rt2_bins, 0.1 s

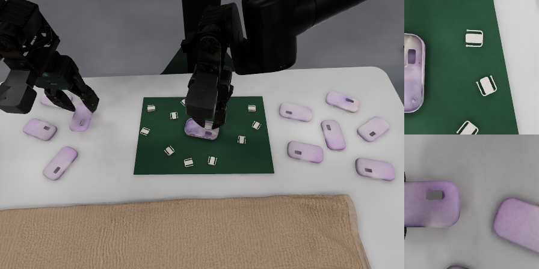R 351 -323 37, 0 0 -100, -13 -99 0, 46. L 410 2 37, 14 -3 -99, -24 -97 0, 19. Camera 715 -23 559, -47 1 -88, 4 100 -1

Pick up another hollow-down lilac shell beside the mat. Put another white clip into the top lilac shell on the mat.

0 128 128 128 128 128 128 150 130 127 128 128 128 128 216
